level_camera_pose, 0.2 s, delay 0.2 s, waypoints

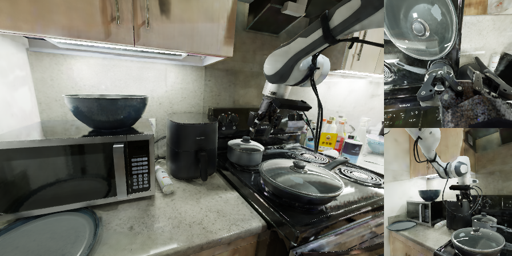R 288 175 619, -12 98 17, -96 -7 -27, 69. Camera 386, 1 24 97, 100 -3 0
R572544405488598517404493473069

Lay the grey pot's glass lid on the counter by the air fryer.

R576545437494597524402499480069
